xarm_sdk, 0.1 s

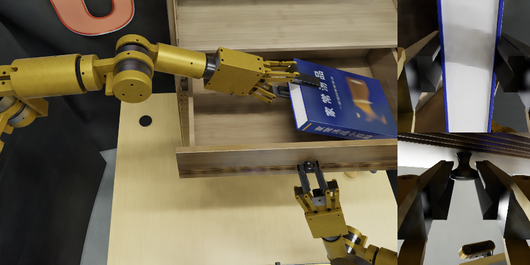R 228 -244 632, 41 40 82, -3 90 -43, 19. L 394 -250 693, 1 -93 -36, 1 -36 93, 35. Camera 6 -2 1251, 46 -2 -89, -4 -100 0
right.set_servo_cartesian([228.4, -243.7, 631.7, -27.6, 22.2, -9.3])
right.set_gripper_position(178)
left.set_servo_cartesian([393.9, -249.8, 693.1, 111.0, 0.2, 0.6])
left.set_gripper_position(328)

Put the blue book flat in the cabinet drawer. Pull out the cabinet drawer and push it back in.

right.set_gripper_position(0)
left.set_servo_cartesian([394.0, -248.8, 691.2, 111.0, 0.4, 0.9])
left.set_gripper_position(0)
